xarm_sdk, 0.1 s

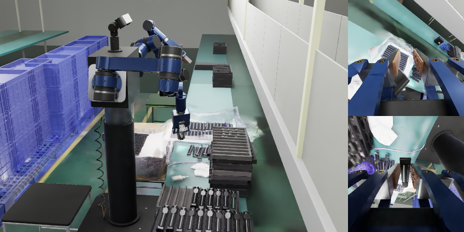R 280 -38 183, -3 46 -89, -96 -26 -10, 20. L 276 494 456, 76 -1 -65, 33 -86 40, 26. Camera 430 -1775 928, -10 93 -34, 99 11 0
right.set_servo_cartesian([279.8, -38.5, 183.2, -173.7, 26.8, -72.2])
right.set_gripper_position(226)
left.set_servo_cartesian([276.4, 493.5, 456.3, 148.7, -40.3, 42.7])
left.set_gripper_position(295)

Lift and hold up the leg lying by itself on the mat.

right.set_servo_cartesian([262.9, -69.4, 216.3, -171.1, 25.5, -70.0])
right.set_gripper_position(0)
left.set_servo_cartesian([276.4, 493.6, 456.4, 148.7, -40.3, 42.7])
left.set_gripper_position(307)
